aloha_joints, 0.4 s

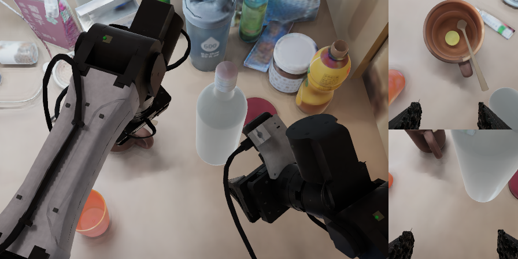R joints 24 61 48 -38 -12 -1, 254 -77 182, 48 45 -76, 52 -84 -16, 74. L joints -27 109 107 -81 -14 -62, 362 98 193, 21 16 -96, 58 -81 -1, 49. Camera 60 30 828, 39 -5 -92, -12 -99 0
[-0.463, 1.905, 1.876, -1.420, -0.237, -1.073, 0.52, 0.419, 1.058, 0.846, -0.670, -0.217, -0.010, 0.79]

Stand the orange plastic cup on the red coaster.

[-0.463, 1.905, 1.876, -1.420, -0.237, -1.073, 0.53, 0.830, 1.178, 0.664, -0.184, -0.114, 0.056, 0.97]
